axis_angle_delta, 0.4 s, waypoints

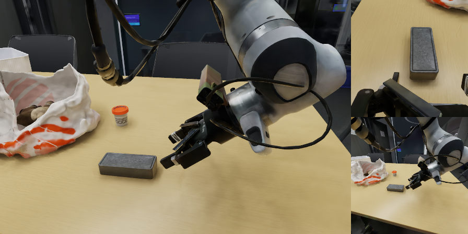R 492 -49 59, -39 72 -57, 88 47 0, 88. Camera 172 -317 352, 71 54 -45, 60 -80 -2

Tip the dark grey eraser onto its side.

position: -2.9 5.0 -3.9; rotation: -0.47 0.29 -0.84 0.5; gripper: 7.8
